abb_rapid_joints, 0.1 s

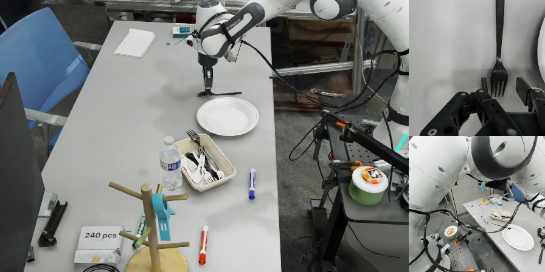R joints -12 49 -13 -90 15 138 -39, 642 -271 43, 0 0 -100, -14 99 0, 46. Camera 579 1131 1071, 4 -74 -68, -100 -6 0
MoveAbsJ [-11.8,48.9,-13.0,-90.0,14.6,137.7,-39.2], vmax, fine, tool0;
g_MoveTo 45.6;

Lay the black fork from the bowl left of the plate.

MoveAbsJ [-8.3,40.9,-14.4,-96.4,14.6,136.9,-33.4], vmax, fine, tool0;
g_MoveTo 46.2;
